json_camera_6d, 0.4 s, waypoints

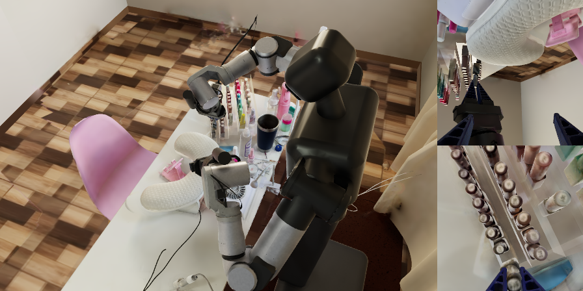R -16 -117 1497, 16 21 97, 95 25 -21, 13. L -39 49 1195, -19 -6 98, -96 21 -17, 69. Camera 1217, 0 -64 -76
{"right": {"position": [-0.016, -0.117, 1.497], "rotation": [0.282, -0.946, 0.159, 0.946, 0.248, -0.208], "gripper": 0.013}, "left": {"position": [-0.039, 0.049, 1.195], "rotation": [0.192, 0.976, 0.101, -0.963, 0.207, -0.170], "gripper": 0.069}}

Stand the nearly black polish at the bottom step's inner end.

{"right": {"position": [-0.014, -0.077, 1.545], "rotation": [0.281, -0.946, 0.159, 0.946, 0.246, -0.211], "gripper": 0.006}, "left": {"position": [-0.039, 0.049, 1.195], "rotation": [0.191, 0.976, 0.101, -0.964, 0.206, -0.169], "gripper": 0.070}}
